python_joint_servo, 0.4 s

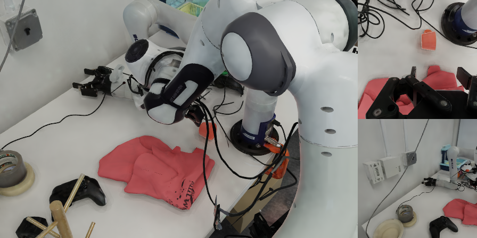R joints -15 23 6 -119 -42 135 -84, 561 -172 135, -5 -44 -90, -95 -25 18, 75. Camera -79 414 974, 55 -47 -69, -65 -76 0
arm.servo_j([-0.259, 0.409, 0.102, -2.081, -0.735, 2.358, -1.460])
arm.gripper.move(0.075)

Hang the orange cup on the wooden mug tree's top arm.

arm.servo_j([-0.289, 0.530, 0.051, -2.012, -0.814, 2.430, -1.505])
arm.gripper.move(0.074)
